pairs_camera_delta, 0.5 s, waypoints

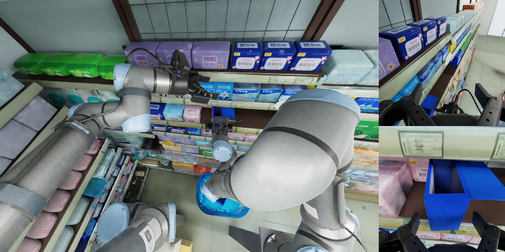R 169 -23 833, 13 -42 90, 99 2 -14, 87. L 89 -141 514, 92 -1 39, 24 80 -55, 87. Camera 765, -10 -55 -83

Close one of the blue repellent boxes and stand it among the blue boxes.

R: position x=+2 y=-8 z=+20 rotation rx=-0.6 ry=-0.6 rz=-0.8 grip=-1 | L: grip=+1
